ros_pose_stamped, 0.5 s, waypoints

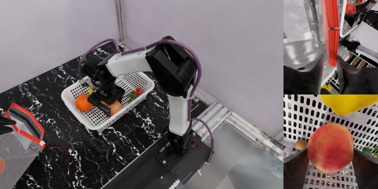R 310 -207 50, 22 7 -97, 34 -94 1, 74. L 363 125 206, 5 -74 -67, 7 -67 74, 25. Camera -126 2 698, 48 -42 -77, -66 -75 0
right_pose: {position: {x: 0.3101, y: -0.2073, z: 0.0499}, orientation: {x: -0.978, y: -0.174, z: -0.114, w: 0.017}}
right_gripper: {position: 0.0744}
left_pose: {position: {x: 0.3626, y: 0.1247, z: 0.2061}, orientation: {x: 0.912, y: 0.041, z: 0.011, w: 0.407}}
left_gripper: {position: 0.0249}

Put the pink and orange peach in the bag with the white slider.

right_pose: {position: {x: 0.3126, y: -0.2052, z: 0.1401}, orientation: {x: -0.953, y: -0.243, z: -0.165, w: 0.080}}
right_gripper: {position: 0.0534}
left_gripper: {position: 0.0000}
